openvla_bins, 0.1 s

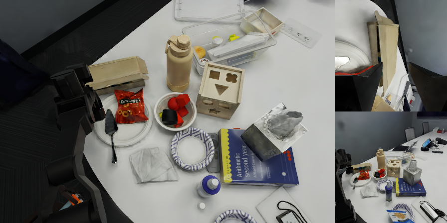R -257 -85 720, -14 -46 88, -18 -86 -48, 48. Camera 761, 0 -43 -90

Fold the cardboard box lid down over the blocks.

128 128 129 128 128 128 146
